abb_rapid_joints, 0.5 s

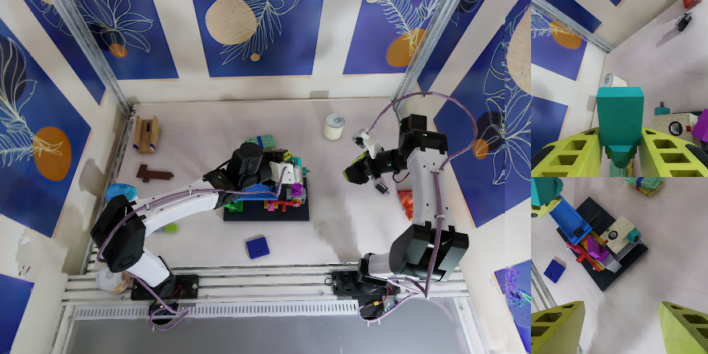R joints -13 79 78 -78 -43 -50, 273 -256 232, 29 63 -72, 70 -65 -29, 55. L joints -50 90 62 6 5 55, 306 -81 229, 53 -76 -37, -67 -11 -73, 25. Camera -169 -15 949, 51 1 -86, -2 -100 -2
T_ROB_R: MoveAbsJ [-13.2,78.7,77.6,-77.9,-42.6,-49.7], vmax, fine, tool0;
T_ROB_R: g_MoveTo 55.2;
T_ROB_L: MoveAbsJ [-50.3,90.0,62.5,6.2,4.7,55.4], vmax, fine, tool0;
T_ROB_L: g_MoveTo 25.3;

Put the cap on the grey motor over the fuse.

T_ROB_R: MoveAbsJ [-12.9,79.2,78.4,-84.0,-48.5,-24.0], vmax, fine, tool0;
T_ROB_R: g_MoveTo 55.6;
T_ROB_L: MoveAbsJ [-61.0,94.2,49.8,46.9,-17.8,57.5], vmax, fine, tool0;
T_ROB_L: g_MoveTo 0.0;
